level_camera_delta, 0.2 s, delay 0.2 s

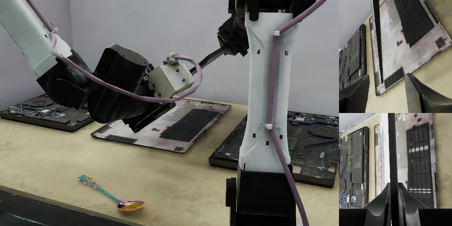R 133 194 1011, 2 42 91, 66 68 -32, 7. L -46 278 856, 46 16 87, 52 75 -41, 41. Camera 418, 0 33 94, 100 0 0

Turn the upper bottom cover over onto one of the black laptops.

R500500500500500500493 L514492526504502504501
